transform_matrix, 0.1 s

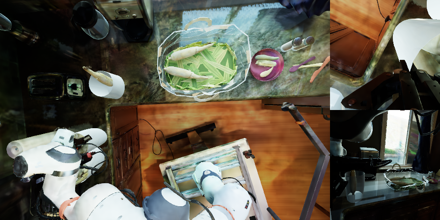R 442 570 353, -2 1 -100, -20 98 1, 5. Camera 490 51 1066, -4 9 -100, -31 -95 -7
matrix: -0.980 -0.197 -0.015 0.442 -0.198 0.980 0.011 0.570 0.013 0.013 -1.000 0.353; gripper: 0.005

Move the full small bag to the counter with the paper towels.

matrix: -0.979 -0.202 -0.005 0.446 -0.202 0.979 0.022 0.580 0.000 0.023 -1.000 0.351; gripper: 0.000
